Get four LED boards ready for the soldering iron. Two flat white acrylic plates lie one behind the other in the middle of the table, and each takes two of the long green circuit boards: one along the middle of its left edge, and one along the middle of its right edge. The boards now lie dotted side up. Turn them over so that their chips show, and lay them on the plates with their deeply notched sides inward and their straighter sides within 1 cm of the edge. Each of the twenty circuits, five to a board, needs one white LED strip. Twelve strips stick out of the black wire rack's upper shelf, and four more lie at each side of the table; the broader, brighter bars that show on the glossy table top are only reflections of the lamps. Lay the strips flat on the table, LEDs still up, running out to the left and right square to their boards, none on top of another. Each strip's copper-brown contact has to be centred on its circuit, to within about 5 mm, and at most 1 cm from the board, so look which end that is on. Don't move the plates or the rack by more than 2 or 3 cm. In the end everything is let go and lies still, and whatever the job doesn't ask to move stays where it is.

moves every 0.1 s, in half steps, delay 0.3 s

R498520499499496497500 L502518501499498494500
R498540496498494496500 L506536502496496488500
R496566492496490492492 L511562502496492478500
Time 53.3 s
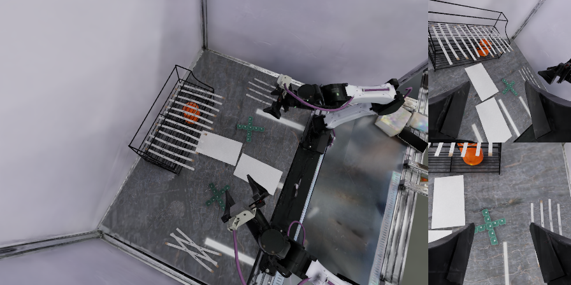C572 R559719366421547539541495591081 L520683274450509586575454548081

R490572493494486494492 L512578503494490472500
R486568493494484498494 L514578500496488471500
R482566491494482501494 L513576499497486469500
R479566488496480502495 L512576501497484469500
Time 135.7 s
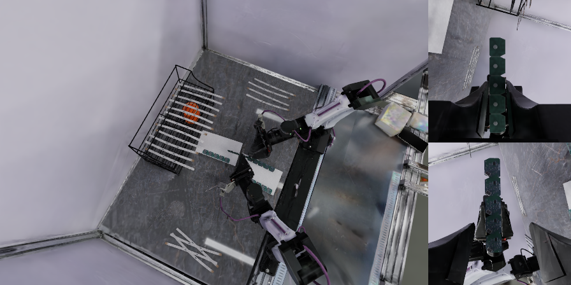C572 R542746313408524470528596494080 L531745311460521589476404512023

R486476493497502508500
R489486498
R496494499
hold
hold
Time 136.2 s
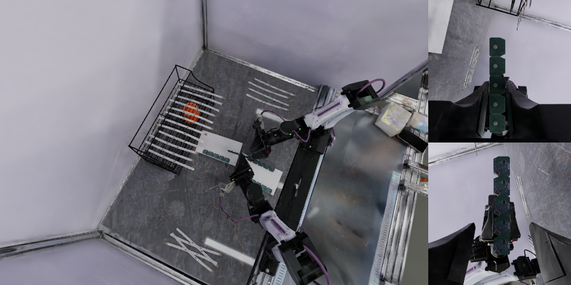C572 R540743312407521470525597492080 L531745311460521589476404512023

hold
hold
hold
R500500500500500500460
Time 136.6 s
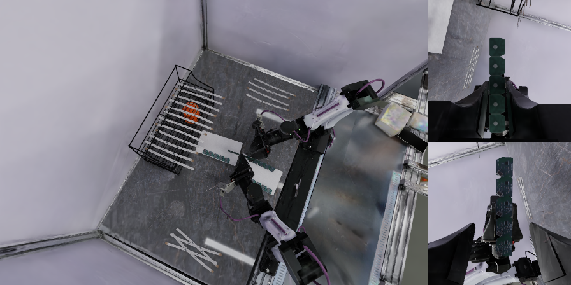C572 R539743312407520470524597492080 L531745311460521589476404512023

R500500500500500500460
R500500500500500500460
R500500500500500500460
R500500500500500500462
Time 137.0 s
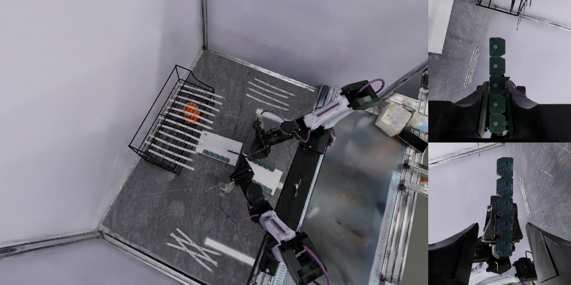C572 R539743312407520470524597492056 L531745311460521589476404512023

R500496500500500500478
R500496500500500500478
R500498500500500500478
hold
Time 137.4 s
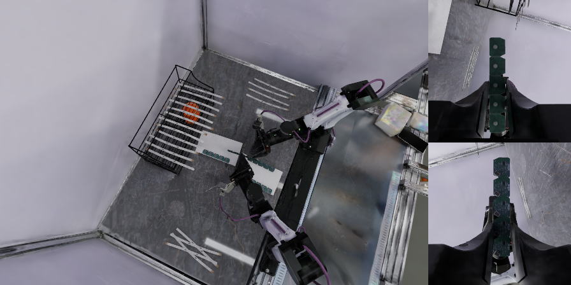C572 R539743312407521470524597492023 L531745311460520589477403511023

hold
L501502498498500499527
L501504498498500499527
L501502498498500499525
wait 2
R502502501
R502502501
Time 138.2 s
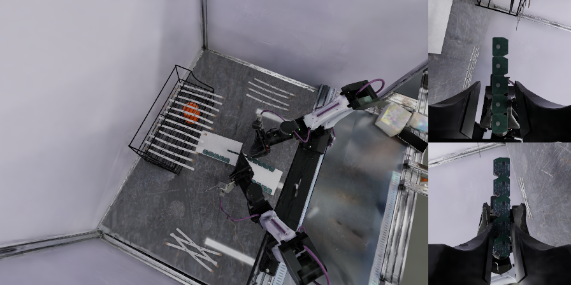C572 R539742312407520470524597492023 L531745311460521589476404512049

R505502503 L497496491
R506502506 L492496483
R507502512 L490496469499500502505
R508506517 L485500454498500503505
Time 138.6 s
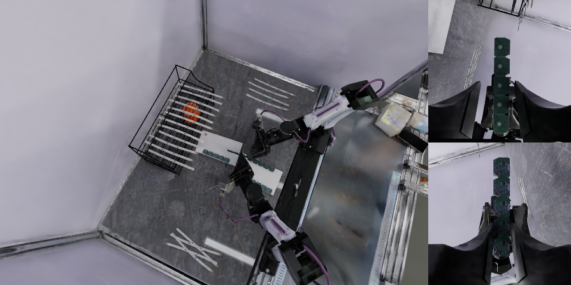C572 R539742312407521470524597492023 L531746311460522589476404513049

R504516522509498494490 L503516449486504510500
R501526527517496492490 L521536451474508514500
R493542532532494488490 L538552461461512519500
R486546529543490486490 L546562463453514524500
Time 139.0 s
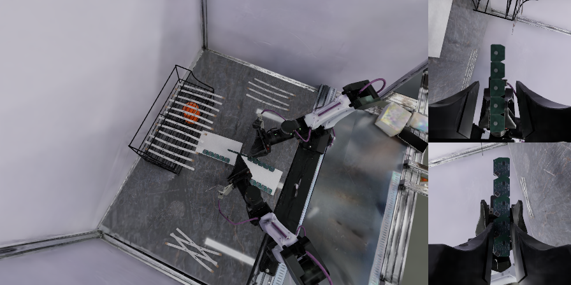C572 R539741313406519471523597491023 L528743308457519588477403510053

R478546526553488485490 L548572465446512527500
R475552527557486483490 L551578464442512529500
R478568529562486479490 L544580462441510530500
R481580533563486475490 L538576461440506532500
